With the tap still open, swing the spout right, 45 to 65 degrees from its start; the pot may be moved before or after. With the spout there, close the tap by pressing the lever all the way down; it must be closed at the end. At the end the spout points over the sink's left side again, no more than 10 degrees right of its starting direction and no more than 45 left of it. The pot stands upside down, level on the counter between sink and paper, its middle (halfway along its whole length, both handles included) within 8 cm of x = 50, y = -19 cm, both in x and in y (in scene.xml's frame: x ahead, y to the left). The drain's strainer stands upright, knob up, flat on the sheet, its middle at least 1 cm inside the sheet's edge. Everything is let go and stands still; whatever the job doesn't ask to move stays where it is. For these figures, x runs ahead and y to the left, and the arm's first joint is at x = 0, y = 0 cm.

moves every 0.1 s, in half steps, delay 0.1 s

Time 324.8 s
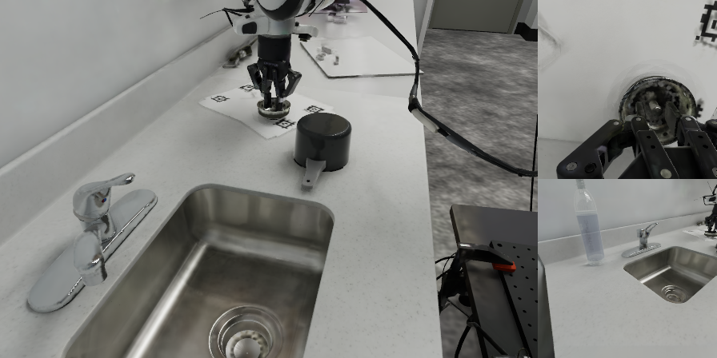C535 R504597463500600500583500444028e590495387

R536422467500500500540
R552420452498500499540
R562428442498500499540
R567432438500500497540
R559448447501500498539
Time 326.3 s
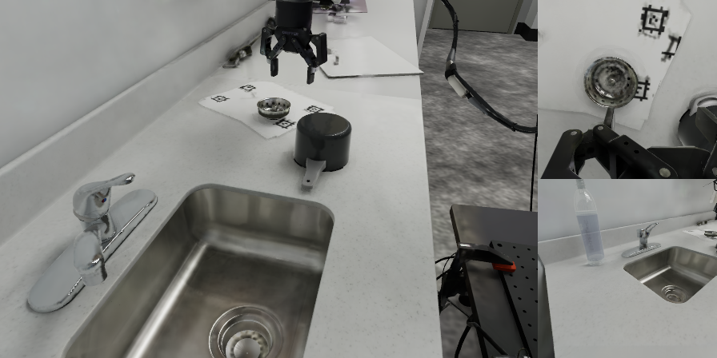C535 R514579454501600499583498445087e600479378

hold
R499504502
R498504503
R498502503
R498500503
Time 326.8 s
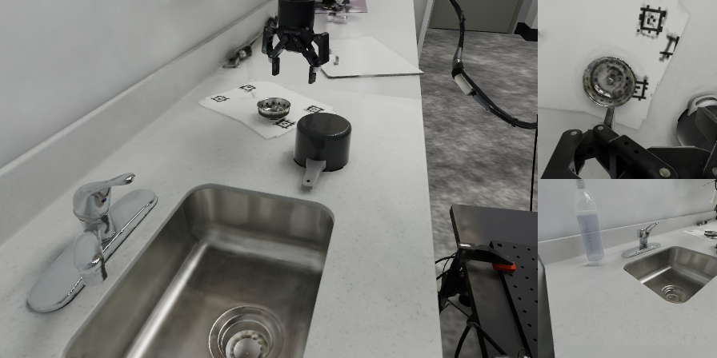C535 R515579453500600499583499445087e600478377

R498500503
R498500503
R498500503
R498500503
R498500503
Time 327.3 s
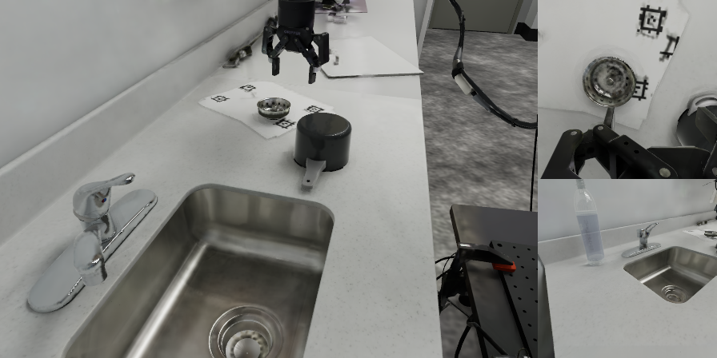C535 R515579453500600500583499445087e600478377

R498500503
R498500503
R498500503
R496500502
R496500502
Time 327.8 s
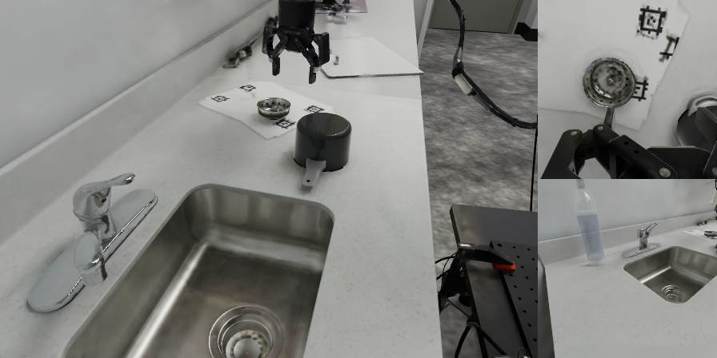C535 R515579453500600500583499444087e600478377

R496500502
hold
hold
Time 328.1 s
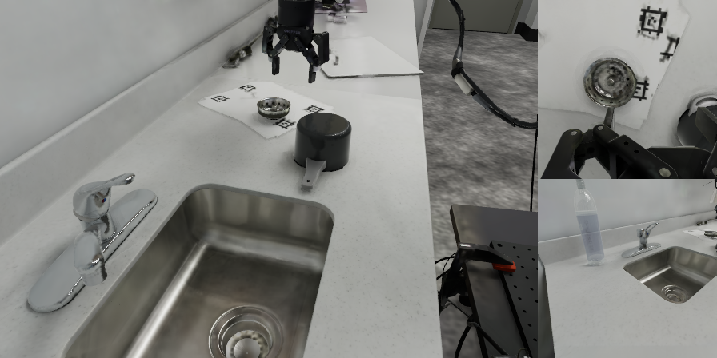C535 R515578453500600500583500444087e600478377

R497504500
done
